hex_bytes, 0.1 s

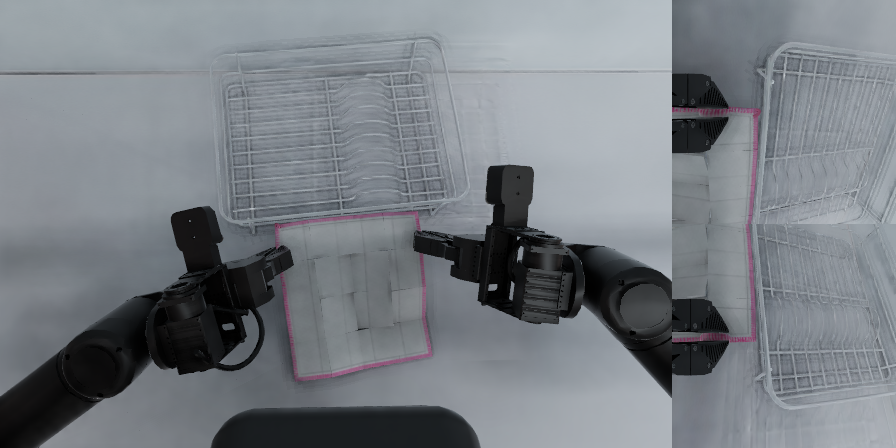R 167 768 206, -36 85 39, 93 34 11, 9. L -64 771 177, 27 85 45, 93 -35 10, 9. Camera 854, 3 96 29, 100 -4 0

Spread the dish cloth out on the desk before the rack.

83C80282A7FC820809FFF84C7F9828804837800FFF
